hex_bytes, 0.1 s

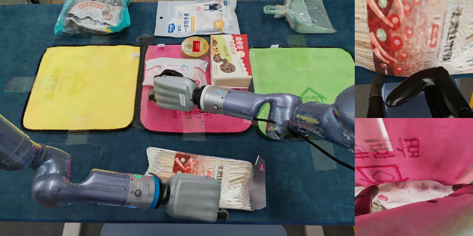R -25 671 501, 4 74 67, -100 0 7, 104, tips 4 67 145, 4 161 145, -14 84 91, -31 83 84, -45 82 69. L 15 684 195, 0 100 -4, 100 -1 -9, 97, tips 12 66 141, 20 154 143, 32 81 98, 42 80 77, 56 83 63. Camera 695, -3 85 52, 100 3 0

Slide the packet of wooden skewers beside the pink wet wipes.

7FB7EE7D37FF80880500080080080080080080080080080080080080080080080086980C8017FB8057D6000800800800800800800800800800800800800800800800
